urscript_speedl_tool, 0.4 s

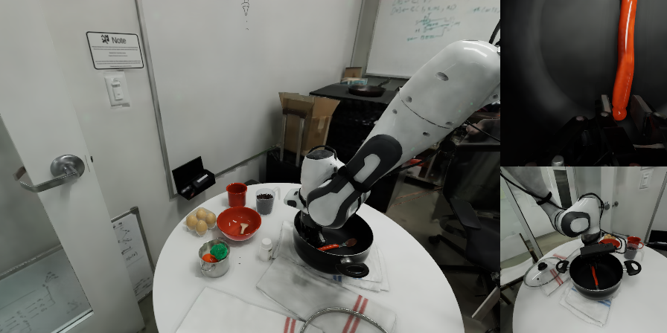R 204 597 583, 7 100 3, 29 0 -96, 27. Camera 631, 0 46 89, 100 -1 0

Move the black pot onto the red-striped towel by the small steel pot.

speedl(in_tool([0.000, 0.000, -0.001, 0.00, 0.00, 0.00]), a=5)
rq_move(176)
